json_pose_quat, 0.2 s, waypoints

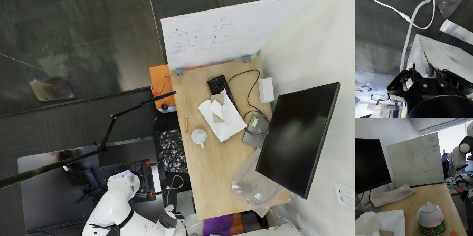R 227 -490 -262, 14 -35 -93, 94 34 2, 48. Camera 401 348 1142, 0 4 -100, 99 -17 -1
{"arm": {"position": [0.227, -0.490, -0.262], "rotation": [0.161, 0.565, 0.803, -0.104], "gripper": 0.048}}

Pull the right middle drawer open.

{"arm": {"position": [0.176, -0.491, -0.260], "rotation": [0.156, 0.563, 0.805, -0.104]}}
